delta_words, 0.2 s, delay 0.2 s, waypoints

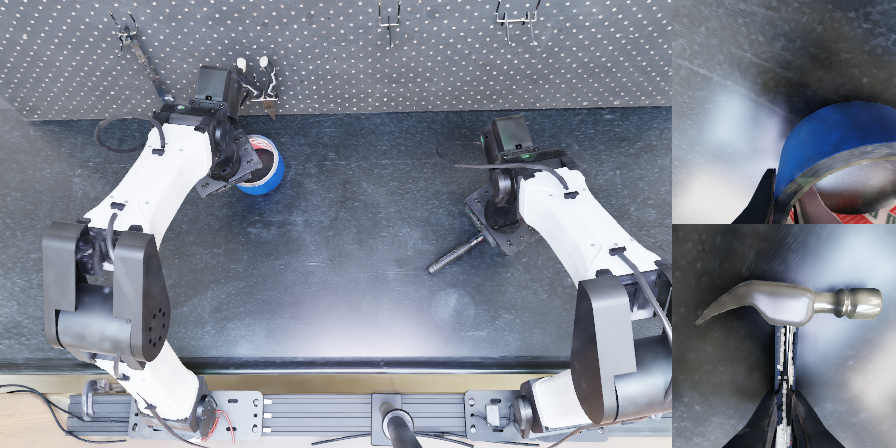R 195 859 223, -1 100 0, 54 0 -84, 9. L -217 842 317, -8 99 14, 88 1 48, 10. Camera 872, -5 96 26, 100 6 0

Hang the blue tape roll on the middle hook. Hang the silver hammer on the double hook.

R up 30 tipnear 1 tipright 1 close 9 L up 30 tipaway 0 close 10
